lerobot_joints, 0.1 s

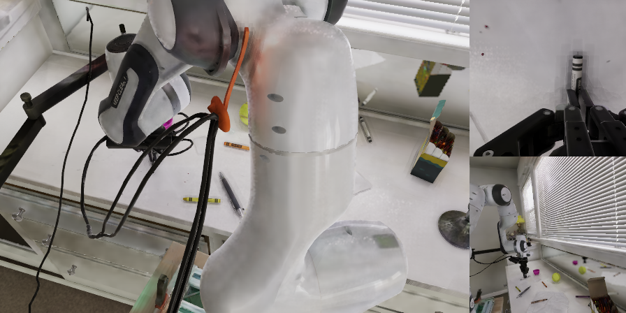R joints 36 25 18 -131 -21 154 49, 291 439 16, 1 -1 -100, -40 92 -1, 8. Camera -219 -1 846, 56 24 -79, 40 -92 0
{"j1.pos": 36.3, "j2.pos": 25.5, "j3.pos": 17.9, "j4.pos": -130.7, "j5.pos": -20.7, "j6.pos": 153.6, "j7.pos": 48.8, "grip.pos": 9}

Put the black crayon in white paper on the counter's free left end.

{"j1.pos": 34.8, "j2.pos": 21.9, "j3.pos": 20.0, "j4.pos": -131.4, "j5.pos": -18.2, "j6.pos": 150.9, "j7.pos": 46.9, "grip.pos": 0}
